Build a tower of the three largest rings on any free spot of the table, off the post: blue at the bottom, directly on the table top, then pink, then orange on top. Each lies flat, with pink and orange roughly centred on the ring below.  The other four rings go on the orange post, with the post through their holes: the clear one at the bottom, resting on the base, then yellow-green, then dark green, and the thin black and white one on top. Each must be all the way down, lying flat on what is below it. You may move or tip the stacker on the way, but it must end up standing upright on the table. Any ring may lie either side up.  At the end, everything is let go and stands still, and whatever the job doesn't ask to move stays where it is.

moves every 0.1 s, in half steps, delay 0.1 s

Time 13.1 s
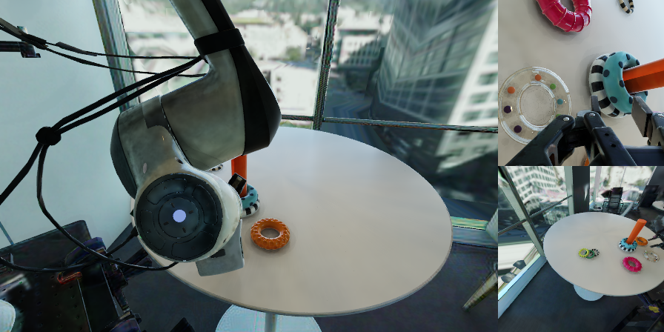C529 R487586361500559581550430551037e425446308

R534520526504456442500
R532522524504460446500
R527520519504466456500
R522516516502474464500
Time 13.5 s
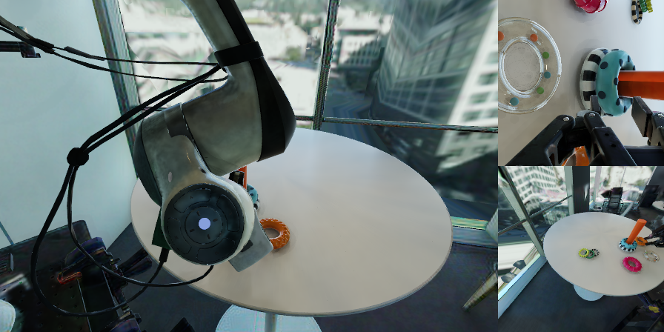C529 R491588364500557582516419556037e429449310

R514512511502482478500
R509506506500490488500
R506504503499496494500
R504502501
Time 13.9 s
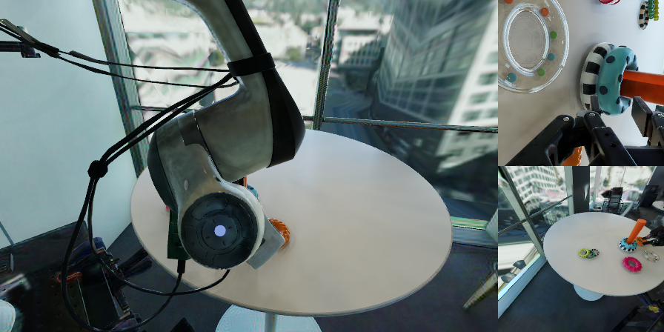C529 R493589366499556583501417556037e432450311

hold
hold
hold
hold
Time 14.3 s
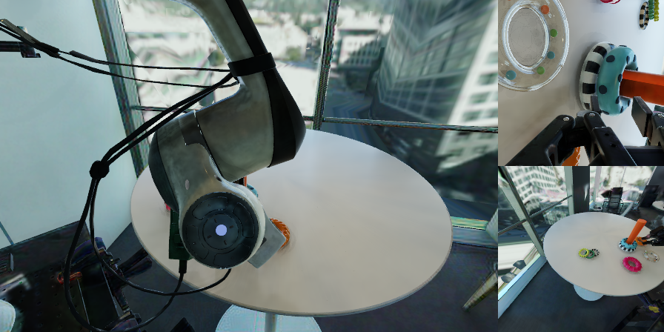C529 R493589366499556583500417556037e432450311

hold
hold
hold
hold
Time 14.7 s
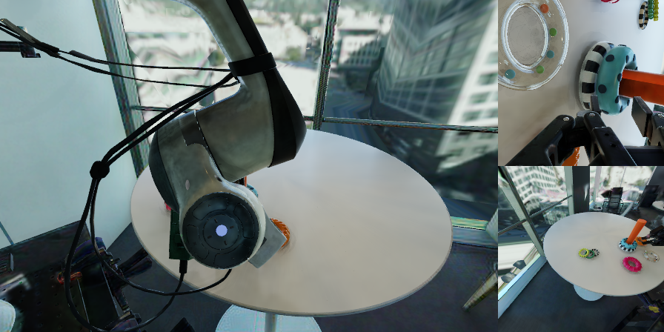C529 R493589366500556583500417556037e432450311

hold
hold
hold
hold
hold
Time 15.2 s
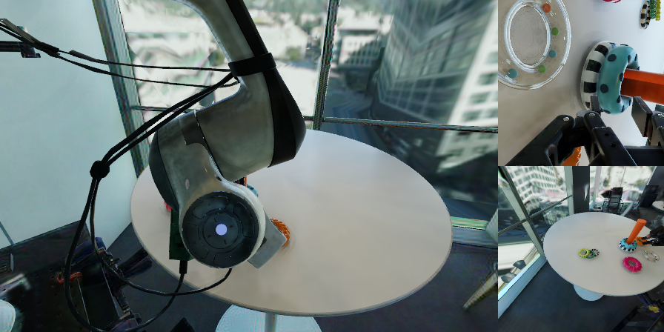C529 R493590366500556583500417556037e433451311

R499512518
R498526534
R496532544
R496536544
R499534540
